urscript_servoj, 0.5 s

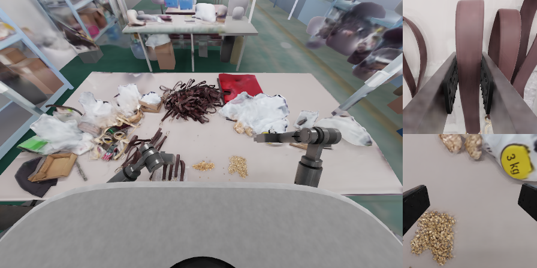R joints 117 -79 -85 -112 13 110 0, 481 -376 202, 50 1 -86, 1 -100 -1, 94. L joints -93 -89 144 -112 7 105 -50, 389 229 50, 21 0 -98, -3 -100 0, 18. Torso joints 414. Base. Head 0 55. Camera 64 3 846, 58 -1 -82, 1 -100 1
servoj([2.0500, -1.3770, -1.4855, -1.9535, 0.2196, 1.9160, -0.0037]) # right
rq_move(1) # right
servoj([-1.6150, -1.5493, 2.5117, -1.9510, 0.1216, 1.8333, -0.8713]) # left
rq_move(207) # left
set_torso([0.414])
set_base([0.000, 0.000, 0.0000])
set_head([0.0001, 0.9592])

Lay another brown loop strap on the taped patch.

servoj([-1.5988, -1.5467, 2.5103, -1.9029, 0.1311, 1.7727, -0.8741]) # left
rq_move(255) # left
set_base([0.000, 0.000, -0.0003])
